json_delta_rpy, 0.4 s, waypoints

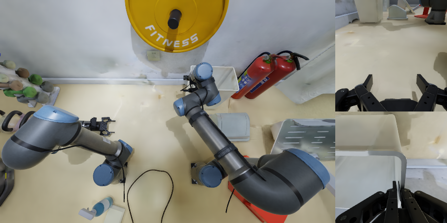R 589 -213 329, 50 -4 -86, -1 100 -5, 5. L 331 361 36, 10 -90 -42, -99 -11 0, 88. Camera 72 -47 1022, 37 -1 -93, 1 -100 1

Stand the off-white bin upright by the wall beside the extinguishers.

{"right": {"position": {"x": 0.3, "y": -1.2, "z": -3.9}, "rotation": {"roll": 0.0, "pitch": 0.0, "yaw": -0.1}, "grip": 0.48}, "left": {"position": {"x": 0.0, "y": -0.2, "z": 0.0}}}
